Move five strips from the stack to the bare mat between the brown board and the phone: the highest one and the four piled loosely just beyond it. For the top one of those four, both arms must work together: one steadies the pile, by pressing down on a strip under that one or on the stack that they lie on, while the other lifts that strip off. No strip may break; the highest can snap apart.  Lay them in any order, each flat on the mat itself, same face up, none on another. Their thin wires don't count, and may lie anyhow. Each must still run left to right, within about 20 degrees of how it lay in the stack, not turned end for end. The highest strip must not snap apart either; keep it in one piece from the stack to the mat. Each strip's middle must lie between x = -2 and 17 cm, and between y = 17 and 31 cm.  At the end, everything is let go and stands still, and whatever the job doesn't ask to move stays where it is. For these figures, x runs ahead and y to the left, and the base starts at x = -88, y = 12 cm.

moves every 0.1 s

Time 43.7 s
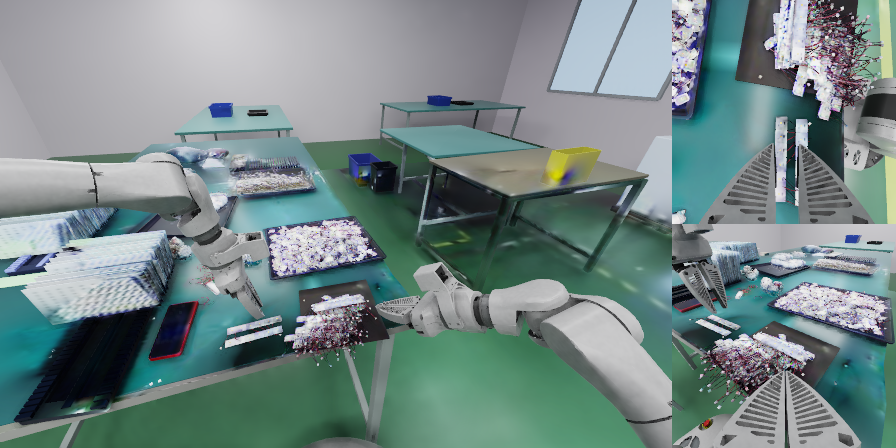C530 R522628373439558554567500575000e589598248 L451634377524597508532499405028e393512306 E500530

L567496516501504501500
L567498515500504501500e539511534
L567499514500504501500e543513533
L567504510499503501500
L564504512
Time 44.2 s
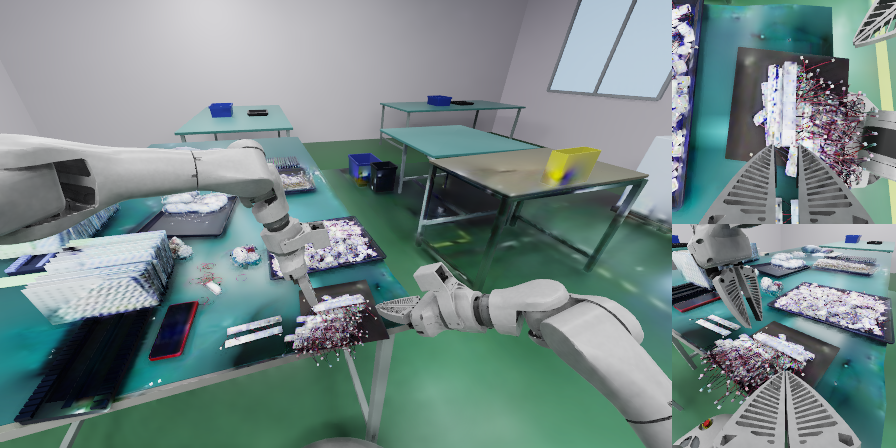C530 R522628373439558554567500575000e589598248 L485632385524597507527500404028e413516321 E500530

L560504513
L540511508
L524518503
L509513502
L504504501
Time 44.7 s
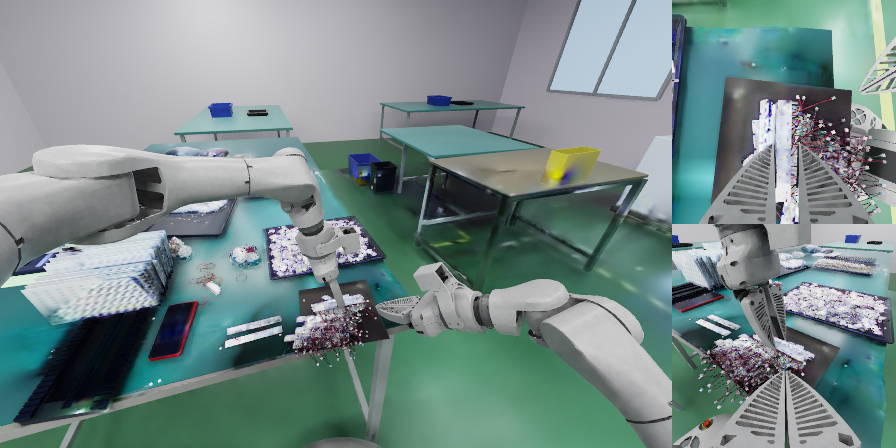C530 R522628373439558554567500575000e589598248 L500637388524597506527499404028e428520327 E500530

L500500503
L499500503
L499500502
L500500502
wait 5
L499505501
L499510501
L500508500
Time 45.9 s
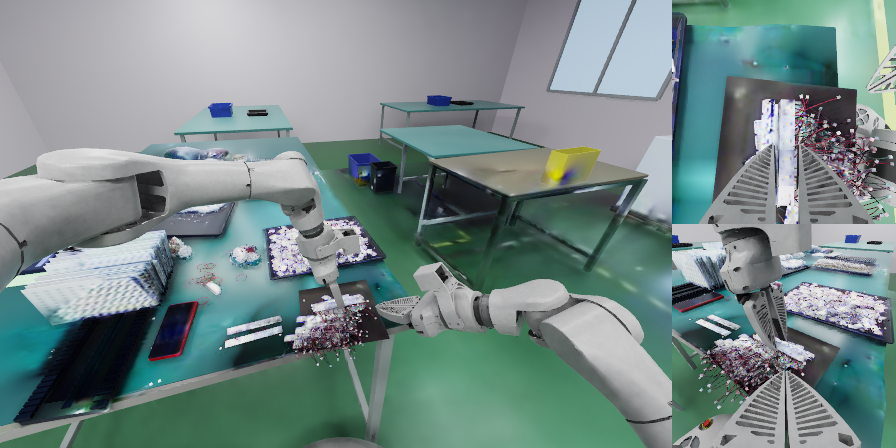C530 R522628373439558554567500575000e589598248 L499639389524597507527500404028e428521327 E500530

L500504499
L500501500500501500495
L499501500500501500495
L500500500500500500494
L500499501500500500494
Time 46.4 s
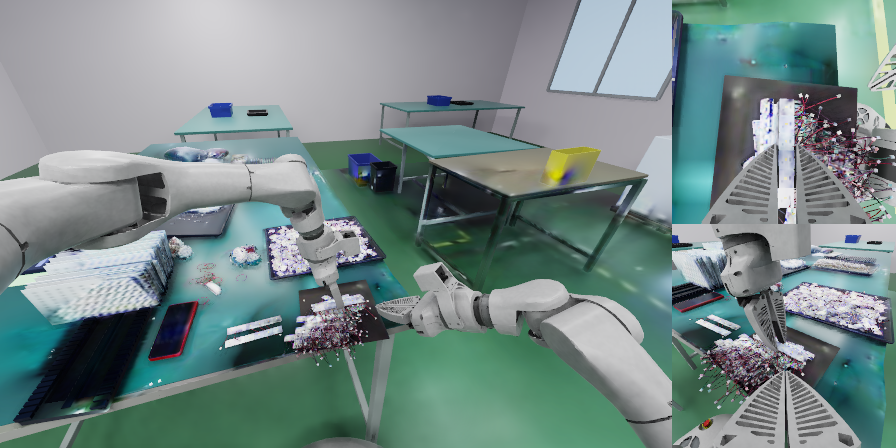C530 R522628373439558554567500575000e589598248 L500640389524597507526500403021e428521327 E500530

L499500500500500500494
L500500500500500500494
L500500500500500500495
L500500500500500500495
L500500500500500500507
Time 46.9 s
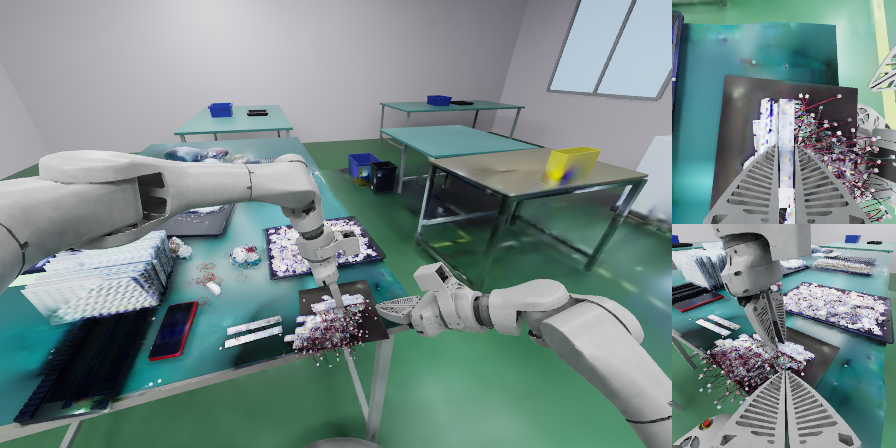C530 R522628373439558554567500575000e589598248 L499640389524597507526500404018e428521327 E500530

hold
hold
hold
L500494500
L500488500
L492482500
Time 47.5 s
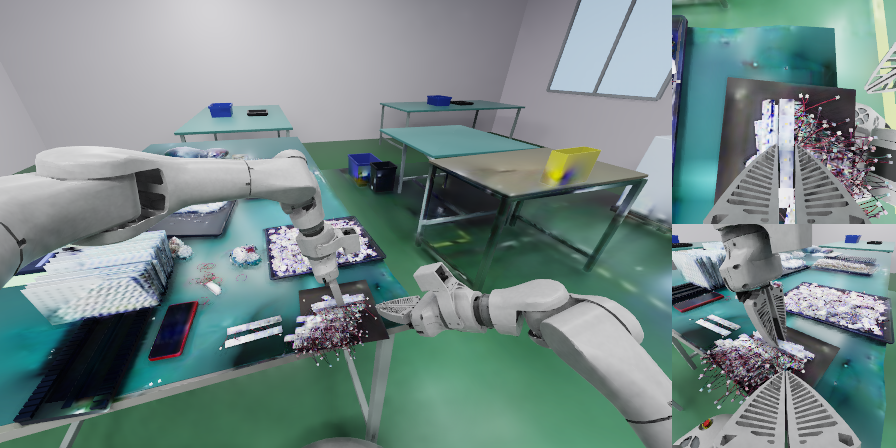C530 R522628373439558554567500575000e589598248 L499637389524597507526501403018e427519327 E500530

L484478501
L471485504
L461493506
L464497507
L470497506
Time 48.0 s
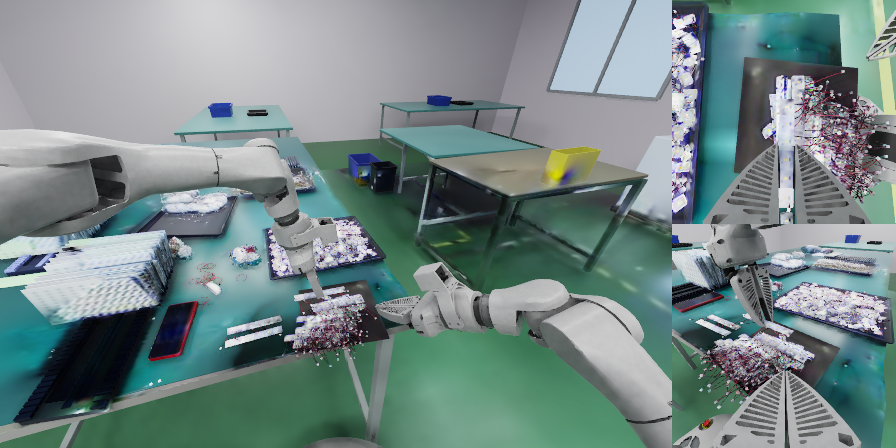C530 R522628373439558554567500575000e589598248 L485632390524597507526500404018e419515324 E500530

L484498503
L495499502
hold
hold
L489501498
L477502496
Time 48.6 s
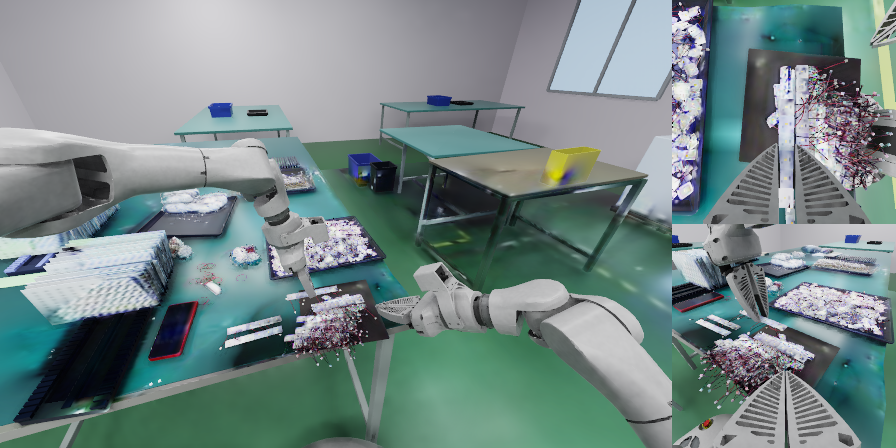C530 R522628373439558554567500575000e589598248 L479632391524597507526500403018e414514322 E500530

L462503495500498500500
L453503494500496499500
L443503493500495499500
L438503492500495500500
L442508492500497500500
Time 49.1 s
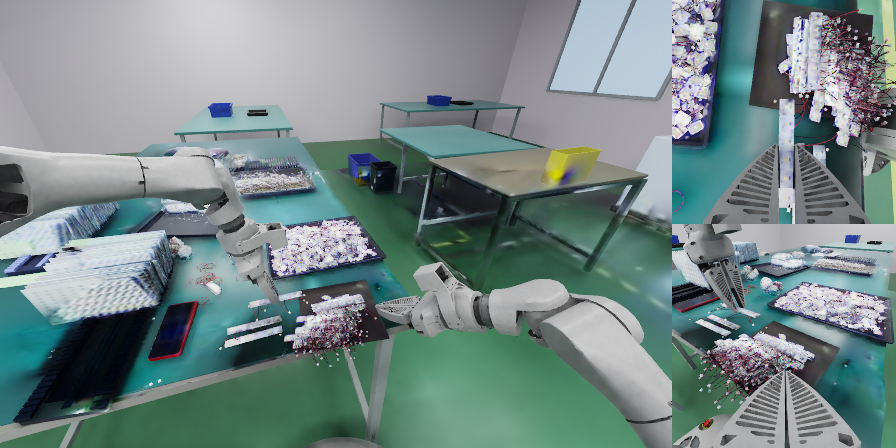C530 R522628373439558554567500575000e589598248 L453635387524597508532500405018e400514313 E500530

L449513493e475510478
L467519495e485515487
L480528493
L491523496
L496516499
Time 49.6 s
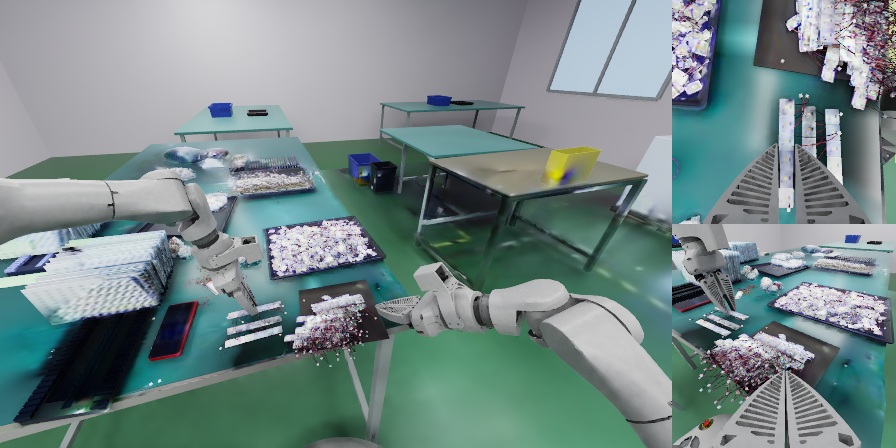C530 R522628373439558554567500575000e589598248 L441643385524597508532500405018e394519308 E500530

L499512499
L500510499
L500507499500500500514
L500504500500500500510
L500502500500500500505
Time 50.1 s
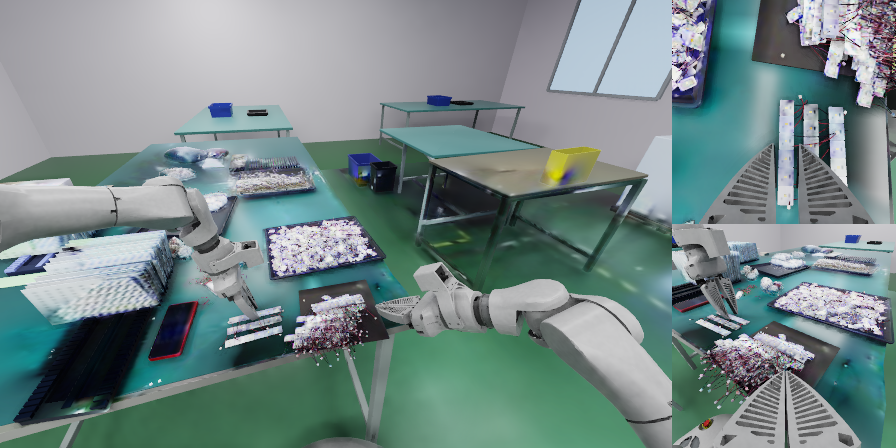C530 R522628373439558554567500575000e589598248 L441646385524597508532500405028e394520308 E500530

hold
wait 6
L500490500
L501481500
L515472501
L528467503
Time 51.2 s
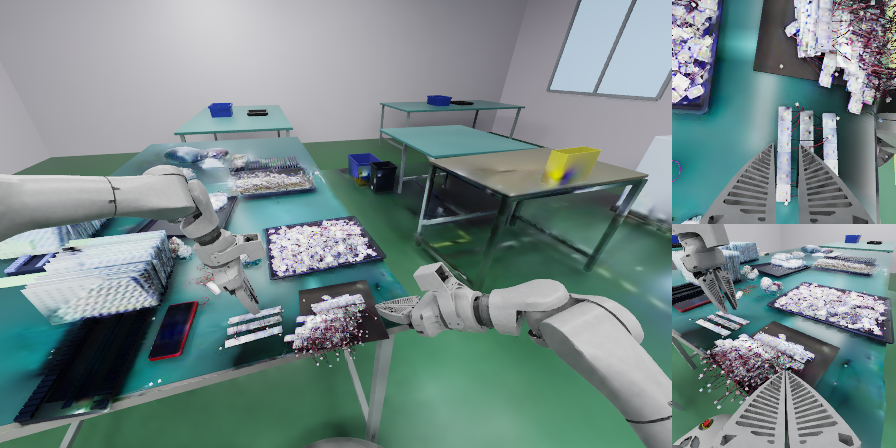C530 R522628373439558554567500575000e589598248 L443640385524597508533500405028e394518308 E500530

L548476504
L560486505500502500500
L565494502499504500500
L565497502499504501500
L565498502500504501500e537511524
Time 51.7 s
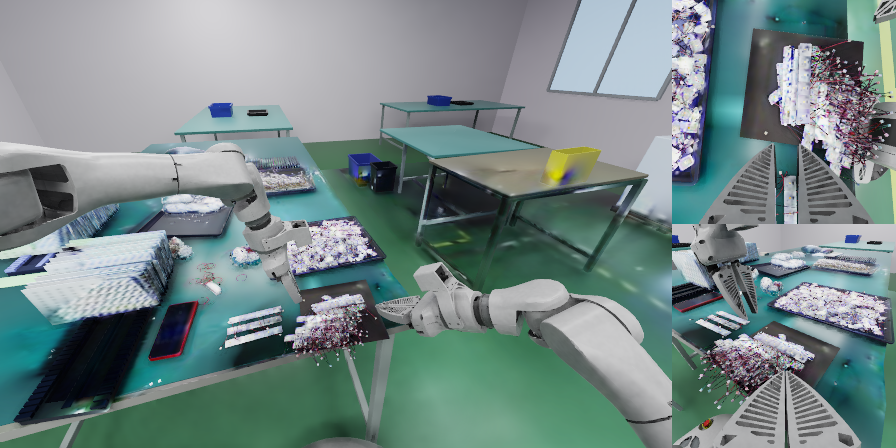C530 R522628373439558554567500575000e589598248 L471633388524597508529500404028e407516318 E500530

L566498501500504500500e540512522
L558506497
L553507500
L535514499
L519520497
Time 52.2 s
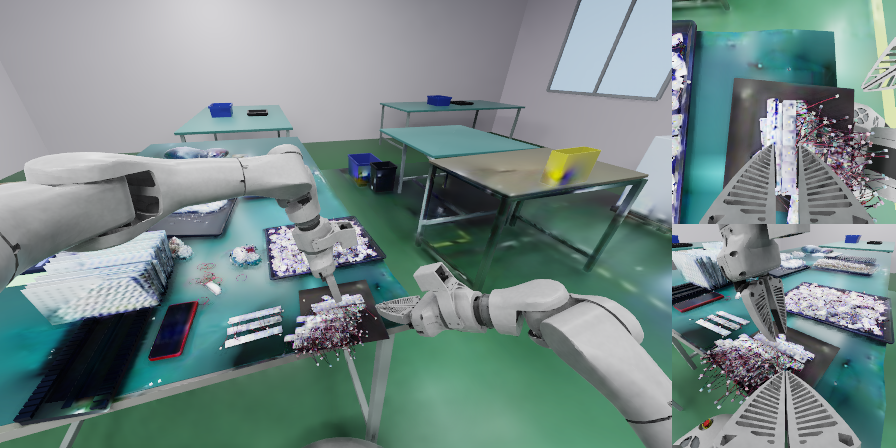C530 R522628373439558554567500575000e589598248 L498635390524597507526501403028e425522326 E500530

L506513497
L502504498
hold
hold
L500505501
L500511501
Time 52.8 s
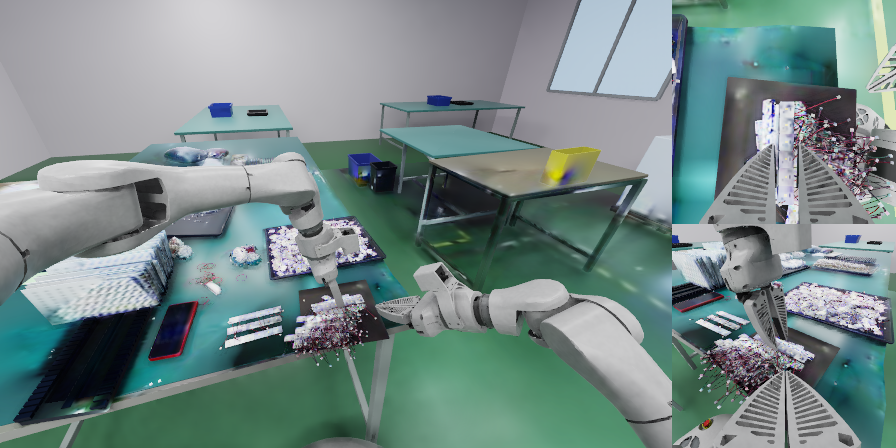C530 R522628373439558554567500575000e589598248 L499638389524597507526500403028e427524327 E500530

L500509500
L499504499
L499501500500500500495
L499500500500500500495
L499500500500500500494
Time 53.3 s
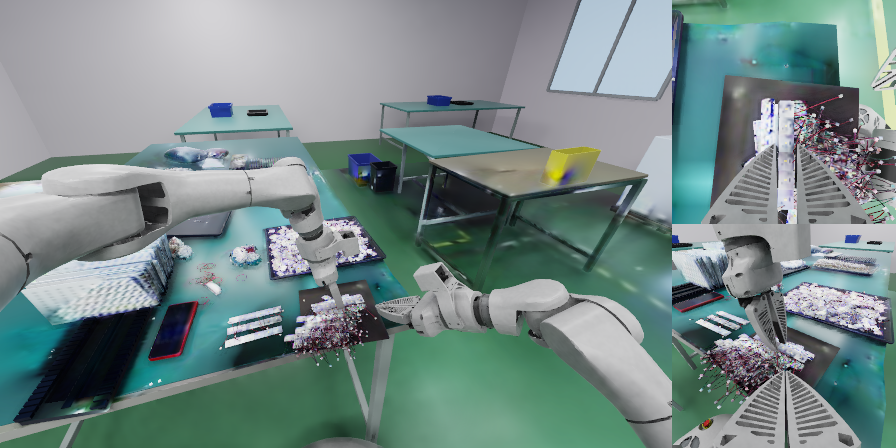C530 R522628373439558554567500575000e589598248 L499640389525597507526500403022e427525327 E500530

L499500500500500500494
L499500500500500500494
L500500500500500500494
L500500500500500500495
L500500500500500500495
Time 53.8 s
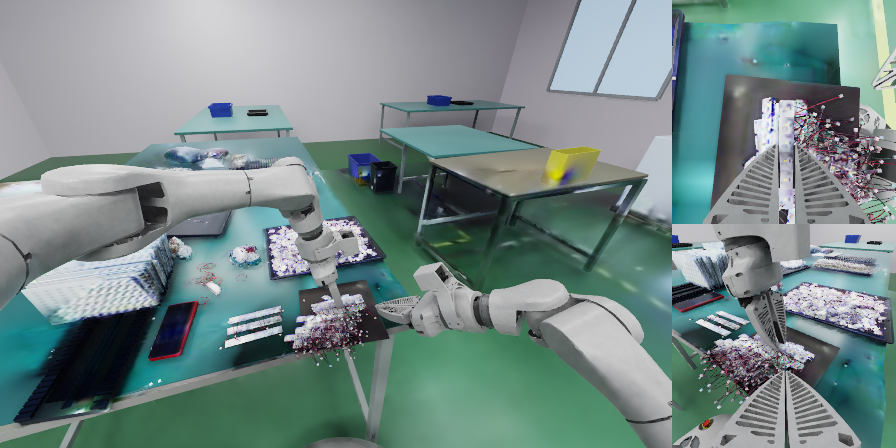C530 R522628373439558554567500575000e589598248 L499640389525597507526500404018e426525327 E500530

L500494500500500500507
L500489500
L492481501
L485477502
L471484505
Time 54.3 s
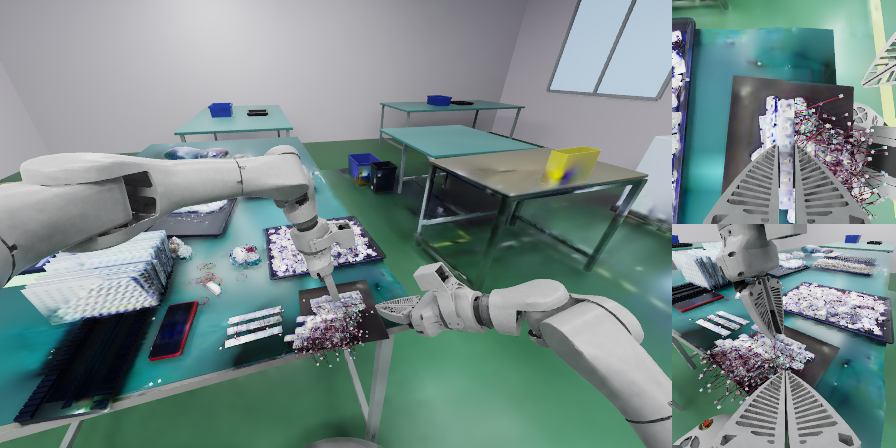C530 R522628373439558554567500575000e589598248 L497635389525597507526500403018e424521326 E500530

L461492506
L463495507
L470496506
L484497504
L495497502
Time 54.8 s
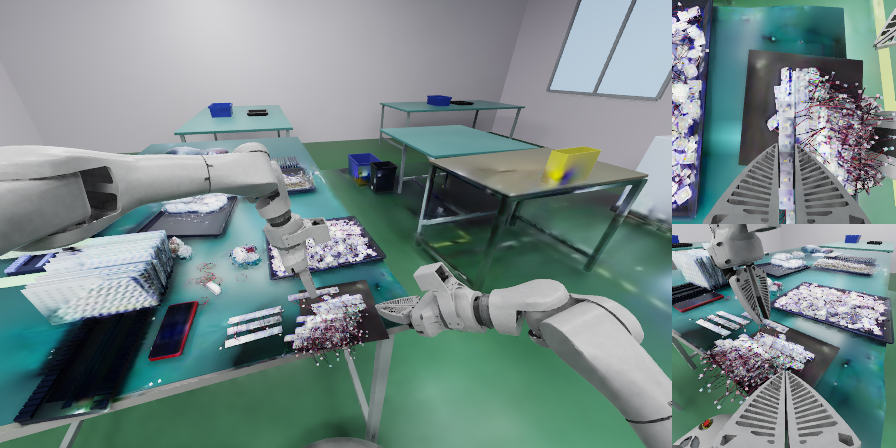C530 R522628373439558554567500575000e589598248 L482633391524597507526500404018e415519323 E500530

L500498501
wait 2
L488499501
L476500501
L461501503500498500500
L452501504500496500500
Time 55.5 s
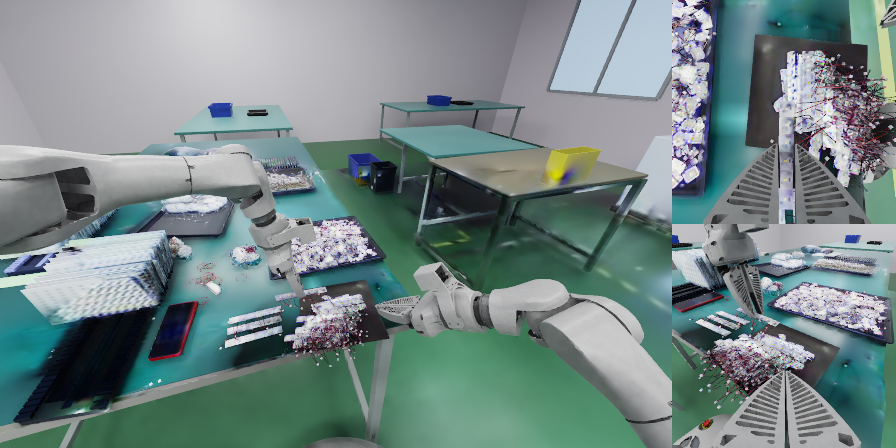C530 R522628373439558554567500575000e589598248 L470633392524597507527500404018e410518320 E500530

L442502504500495500500
L438502504500495500500
L440506504500497500500
L445511505
L463518503e490513492
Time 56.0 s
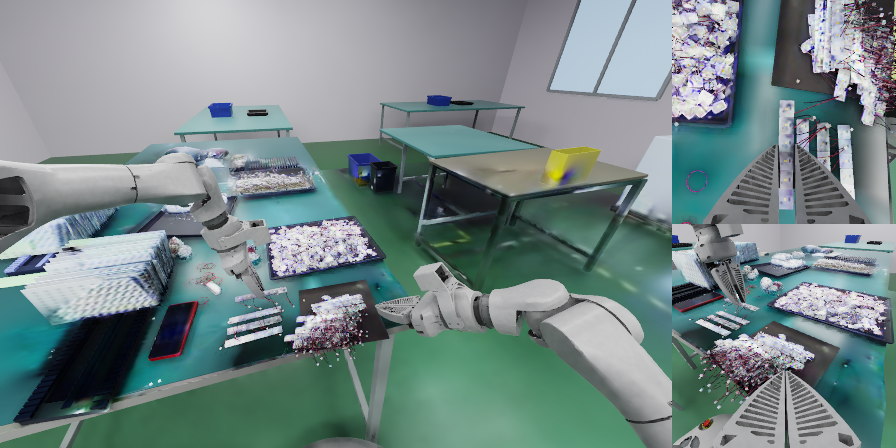C530 R522628373439558554567500575000e589598248 L443637395524597508531501405018e400518313 E500530

L478525500e496517497
L491525495
L496517497
L499512500
L500510500
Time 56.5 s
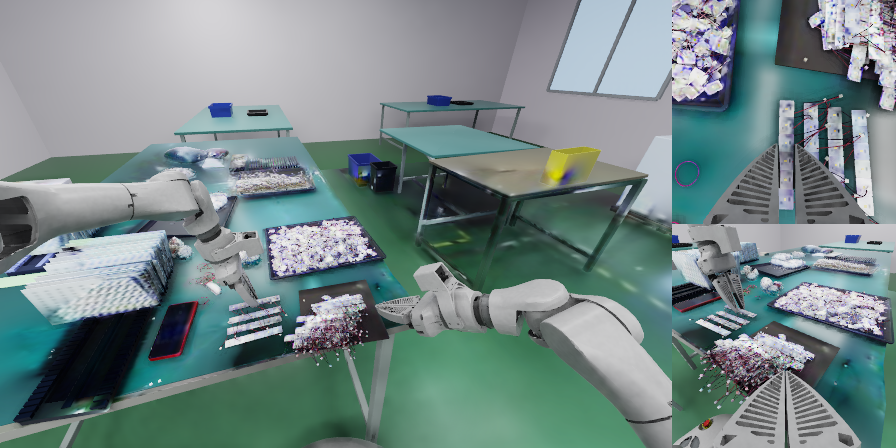C530 R522628373439558554567500575000e589598248 L439644394524597508532500405018e399523313 E500530

L501506500500499500514
L500503500500499500510
L501502499500499500505
L501502499
hold
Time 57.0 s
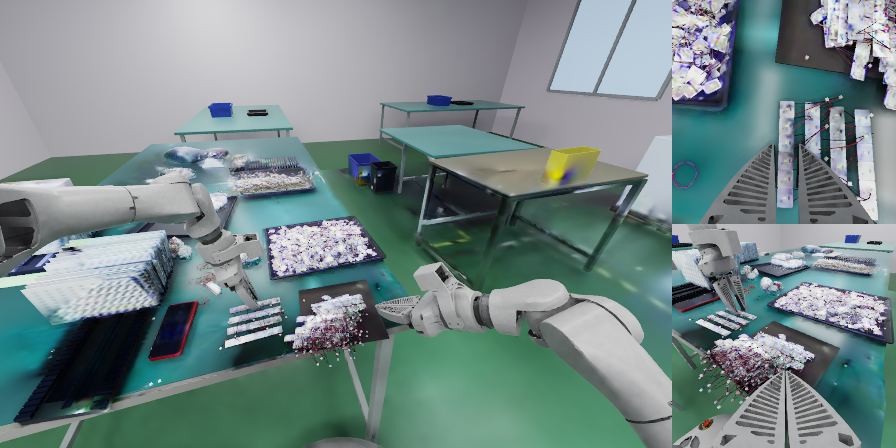C530 R522628373439558554567500575000e589598248 L439646394524597508532500405028e399524313 E500530

hold
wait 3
L501490500
L501479500
L518470500
L533467500
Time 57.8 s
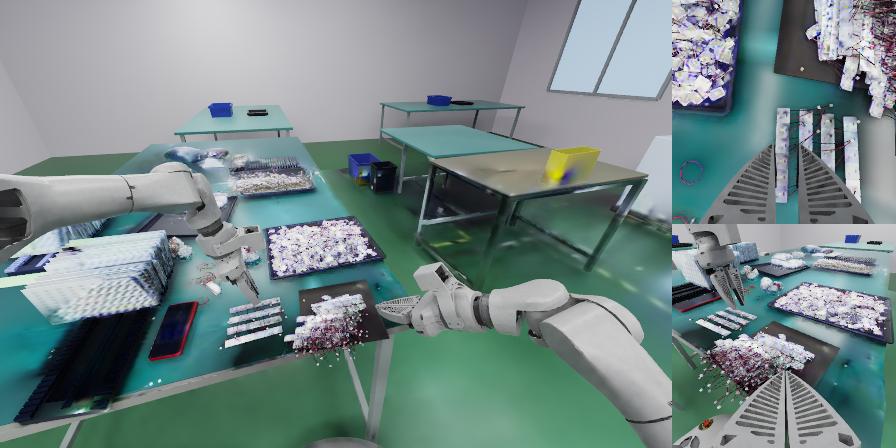C530 R522628373439558554567500575000e589598248 L443638393524597508534500406028e399521313 E500530

L551477498500502500500
L562487498500504500500
L568493496500505500500
L569494495501504500500
L569497494500504500500
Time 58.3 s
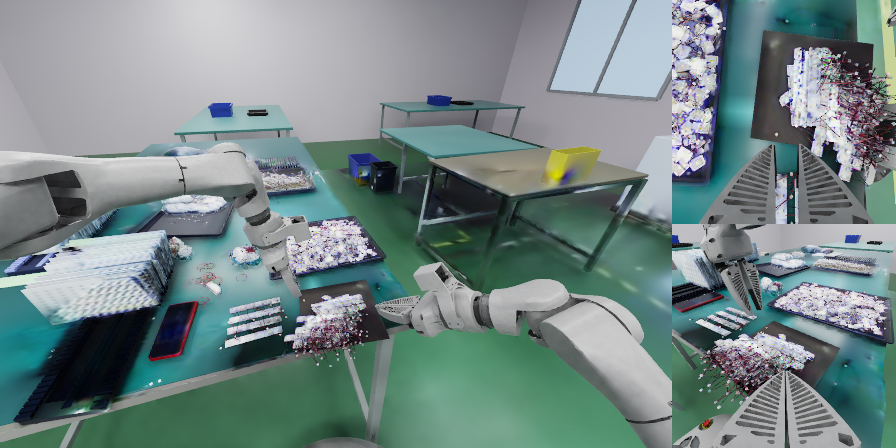C530 R522628373439558554567500575000e589598248 L473632392524597508529500404028e410520320 E500530

L569499492499504500500
L563503494e538513517
L556508494e537516514
L534519494
L518523496
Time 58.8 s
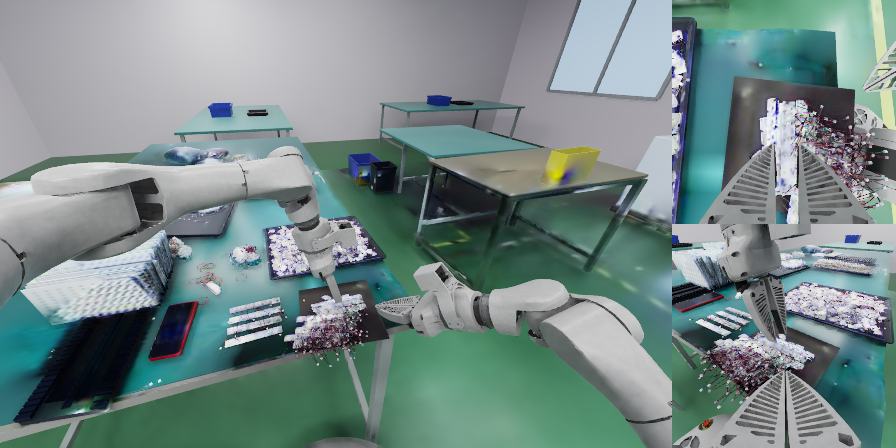C530 R522628373439558554567500575000e589598248 L498636390525597506527499404028e425525326 E500530

L506515499
L504505499
L502500501
L501500502
hold
hold
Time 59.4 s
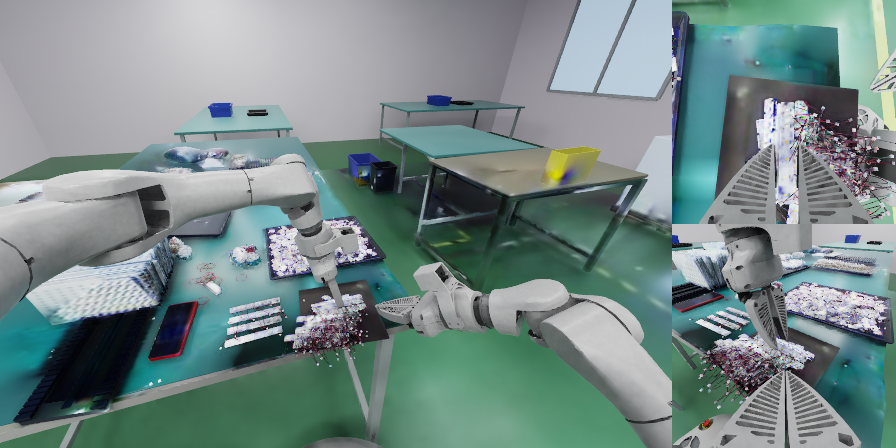C530 R522628373439558554567500575000e589598248 L499638390525597506527499404028e426527327 E500530

hold
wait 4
L500504499
L500508499
L500508500
L500506500
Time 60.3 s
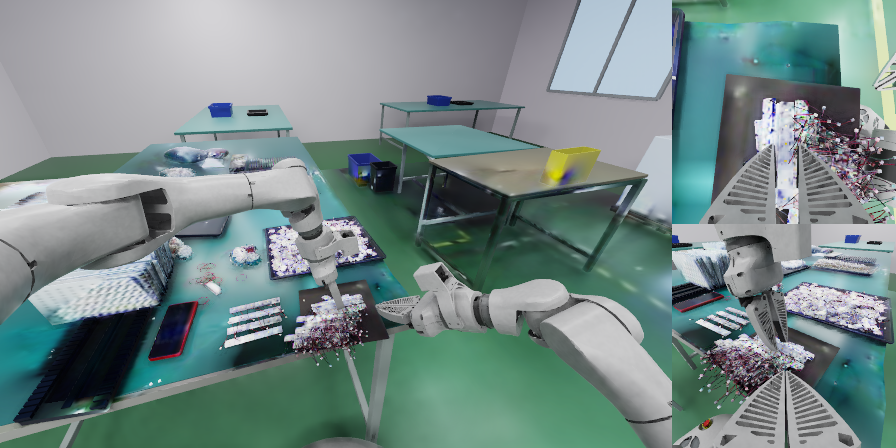C530 R522628373439558554567500575000e589598248 L499641389525597506527499404028e427528327 E500530

L500503500
hold
L500501501501500501495
L500501501501500501495
L499501499500500500494
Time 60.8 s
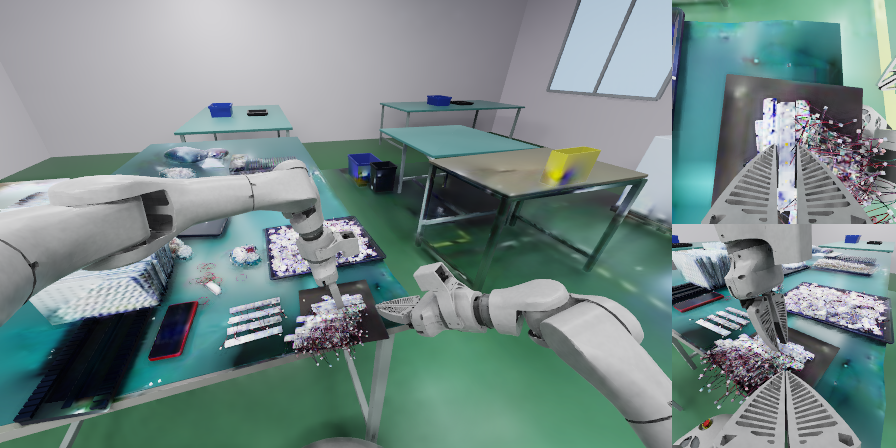C530 R522628373439558554567500575000e589598248 L499641390524597507527500404022e427528327 E500530

L499501499500500500494
L499501500500500500494
L499500501500500500494
L499500501500500500495
L499500501500500500495
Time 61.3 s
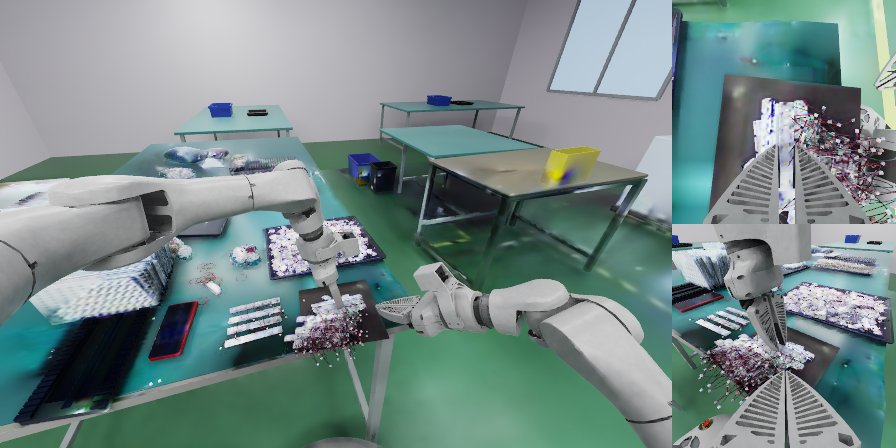C530 R522628373439558554567500575000e589598248 L500641389525597506526500404018e426528327 E500530

L499494501500500500507
L499488501
L491480502
L483476503
L475483505
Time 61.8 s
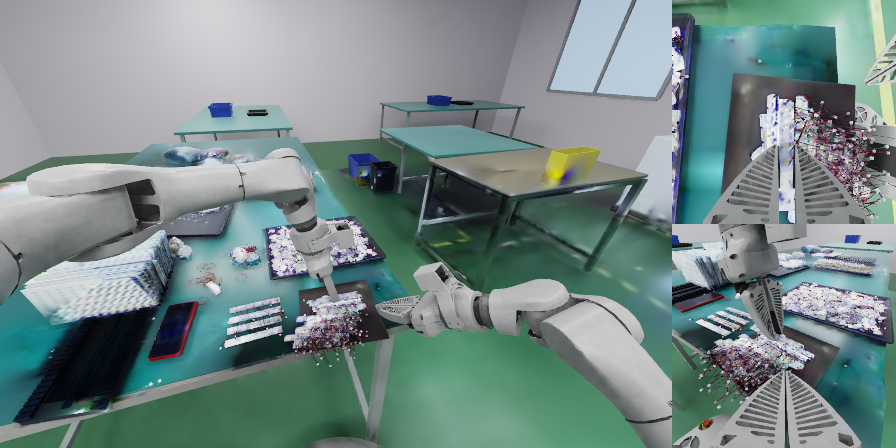C530 R522628373439558554567500575000e589598248 L495635390524597506526499404018e423524326 E500530

L472492505
L483496504
L495497503
L501497501
L501498501
L501498501
L500498500
